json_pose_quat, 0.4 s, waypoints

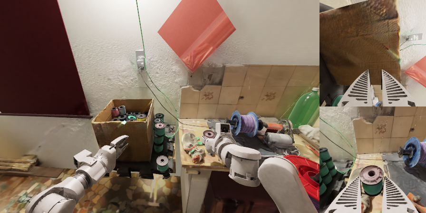R 409 -230 161, 87 -10 -49, -12 -99 -1, 62. L 366 198 182, 93 -31 -18, 14 -14 98, 31. Base. Camera -118 27 613, 89 0 -45, 0 -100 0
{"right": {"position": [0.409, -0.230, 0.161], "rotation": [0.029, 0.861, -0.055, 0.504], "gripper": 0.062}, "left": {"position": [0.366, 0.198, 0.182], "rotation": [0.504, 0.641, 0.421, 0.398], "gripper": 0.031}, "base": [0.000, 0.000, 0.000]}

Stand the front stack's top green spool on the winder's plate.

{"right": {"position": [0.416, -0.386, 0.164], "rotation": [0.129, 0.837, -0.219, 0.484], "gripper": 0.056}, "left": {"rotation": [0.504, 0.642, 0.421, 0.397], "gripper": 0.032}}
